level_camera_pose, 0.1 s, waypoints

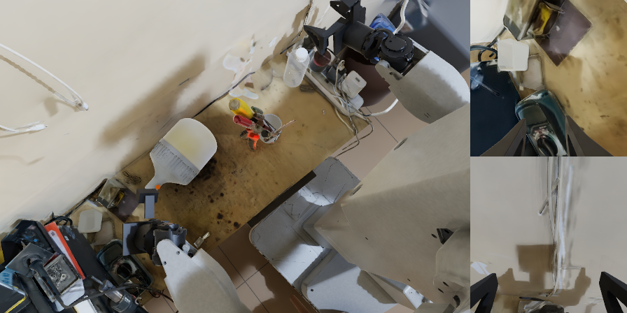R 209 792 505, -65 36 67, 72 0 69, 89. L -241 866 -11, -57 82 9, 82 56 8, 34. Camera 970, 0 98 20, 100 0 0
R552698376435536567572500569089 L440717247443582509582556508034

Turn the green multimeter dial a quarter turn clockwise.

L439722234458586470587547514034
